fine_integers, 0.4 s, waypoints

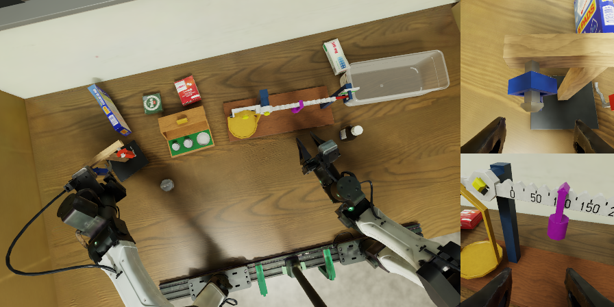R 388 -99 174, 95 24 -18, 24 -97 -1, 39. L 403 504 166, 65 27 -71, 37 -93 -1, 45. Camera 330 135 935, 9 -1 -100, -22 -97 -1
38792,-9875,17388,-22854,-2651,-18944,3919,40334,50362,16643,-27172,-5141,-11241,4495

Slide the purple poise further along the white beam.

42598,-9749,16357,-23668,888,-20439,4152,39454,50377,17372,-27113,-5237,-11317,4628
